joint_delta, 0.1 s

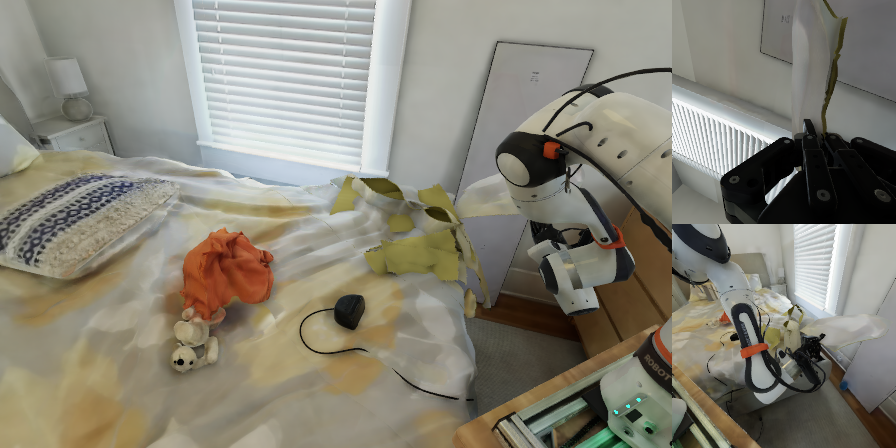R joints 15 69 -31 -133 -147 68 109, 526 -294 181, 88 -36 32, 19 -36 -91, 6. Camera -68 646 712, 75 -35 -56, -40 -91 4

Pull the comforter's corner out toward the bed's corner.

R521481476485469555550494
